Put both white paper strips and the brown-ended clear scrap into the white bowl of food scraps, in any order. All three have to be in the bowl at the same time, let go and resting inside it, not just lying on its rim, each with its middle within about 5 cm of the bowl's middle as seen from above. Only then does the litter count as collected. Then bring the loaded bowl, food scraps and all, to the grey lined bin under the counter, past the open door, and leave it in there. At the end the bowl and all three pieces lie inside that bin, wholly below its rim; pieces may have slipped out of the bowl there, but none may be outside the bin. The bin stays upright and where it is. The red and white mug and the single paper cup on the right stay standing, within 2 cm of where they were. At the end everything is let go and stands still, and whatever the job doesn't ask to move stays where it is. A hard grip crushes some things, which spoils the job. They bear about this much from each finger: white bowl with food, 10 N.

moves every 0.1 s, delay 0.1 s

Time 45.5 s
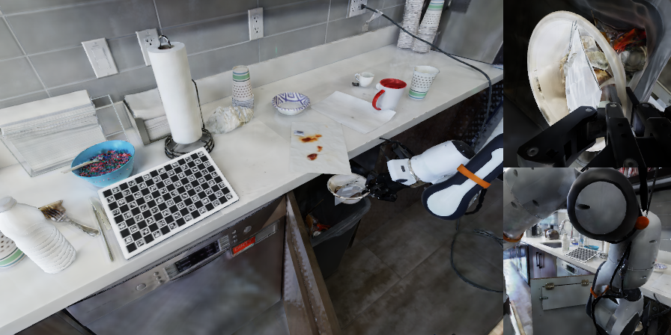C540 R594685425454582534565558450011e658548359

R449558537501504501500
R447560536500504499500
R447563534499505498500
R450567530497506496500
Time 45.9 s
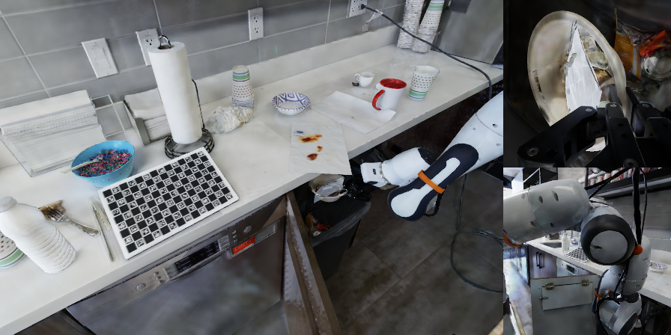C540 R578696436453580538562560449011e646562364

R451570526496506495500
R458574516494507493500
R466577508493507492500
R478575498492506491500
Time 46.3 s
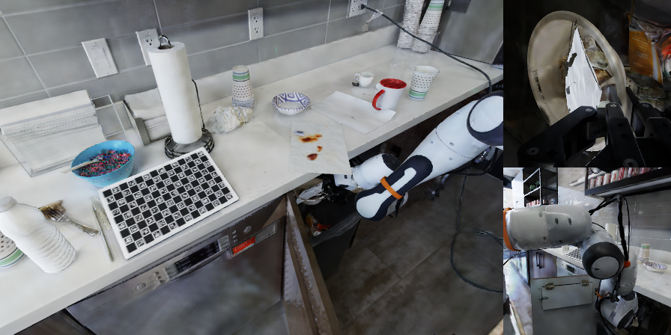C540 R561711443459584536561555443011e630578363

R488571491492506490500
R497561488493505490500
R503551488494504491500
R505539490495502492500
